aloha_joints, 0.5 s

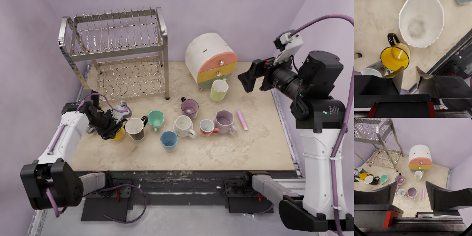R joints 0 61 88 -43 -22 -5, 301 -241 421, 89 37 -26, 39 -92 -1, 89. L joints 5 72 55 -61 19 59, 224 297 115, 21 -30 -93, -83 -56 -1, 35. Camera -114 10 858, 49 -1 -87, 0 -100 1
[0.087, 1.249, 0.953, -1.064, 0.326, 1.026, 0.39, -0.002, 1.069, 1.538, -0.748, -0.384, -0.091, 1.00]

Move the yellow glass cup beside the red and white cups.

[0.048, 1.297, 0.823, -0.855, 0.313, 0.956, 0.39, -0.002, 1.069, 1.538, -0.748, -0.384, -0.091, 1.00]
